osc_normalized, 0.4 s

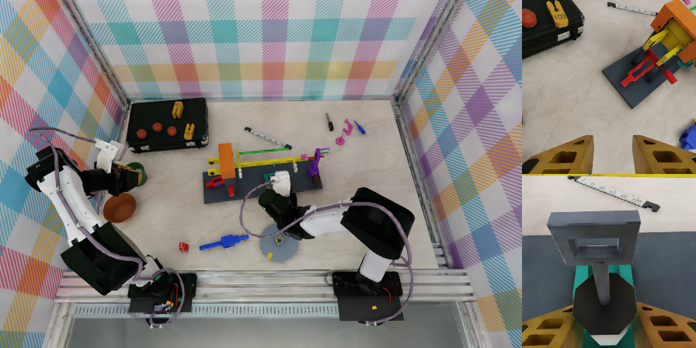R 303 -46 62, 87 10 -49, 12 -99 1, 30. L 257 355 239, 54 -55 -64, -51 -82 27, 24. Camera -163 1 960, 50 1 -87, -1 -100 -1

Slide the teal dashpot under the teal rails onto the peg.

[0.003, 0.000, -0.001, 0.000, 0.000, 0.000, 1.00, 0.000, 0.000, 0.000, 0.000, 0.000, 0.000, 0.48]
